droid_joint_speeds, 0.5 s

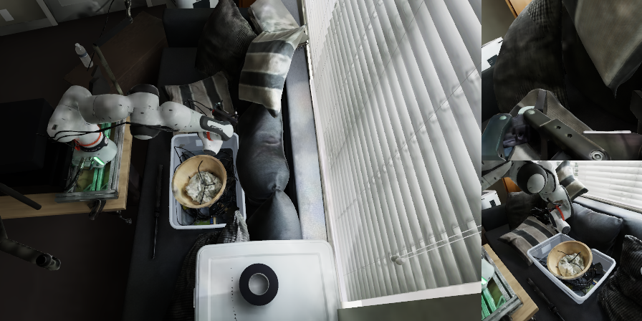R joints -13 68 22 -93 95 119 42, 651 288 293, 33 94 -10, 84 -34 -42, 85. Camera 660 -790 1707, 2 45 -89, 100 -6 0

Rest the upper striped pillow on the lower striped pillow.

[0.06, 0.19, 0.08, 0.21, 0.11, 0.07, 0.08, 0.03]
